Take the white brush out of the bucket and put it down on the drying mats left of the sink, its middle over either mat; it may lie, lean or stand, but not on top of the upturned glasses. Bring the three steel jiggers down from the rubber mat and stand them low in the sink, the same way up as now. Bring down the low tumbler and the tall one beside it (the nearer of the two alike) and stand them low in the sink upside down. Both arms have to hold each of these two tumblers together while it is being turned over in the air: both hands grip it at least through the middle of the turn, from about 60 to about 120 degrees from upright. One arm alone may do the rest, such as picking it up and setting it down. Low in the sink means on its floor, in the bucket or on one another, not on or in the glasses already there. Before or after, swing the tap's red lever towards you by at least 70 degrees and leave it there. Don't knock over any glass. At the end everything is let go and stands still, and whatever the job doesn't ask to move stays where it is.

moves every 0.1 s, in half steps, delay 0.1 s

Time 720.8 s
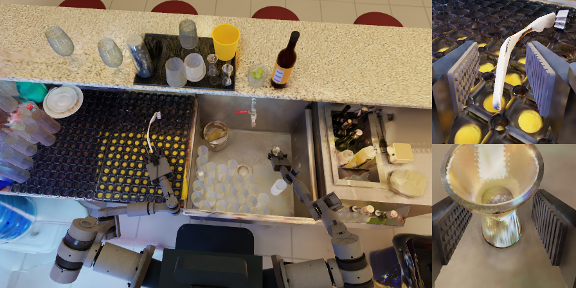C567 R598889401502567574600503495049e608779291 L423797373459529586590500543035e387786290

hold
hold
hold
R500494494
R499488486
R499486482
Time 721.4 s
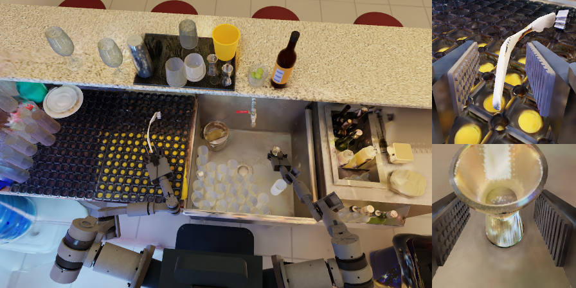C567 R597887400502567574600503495049e611779289 L423797373459529586590500543035e387786290

R501488482
R503486484500500500513
R501486484500500500513
R501494490500500500510
R500500496
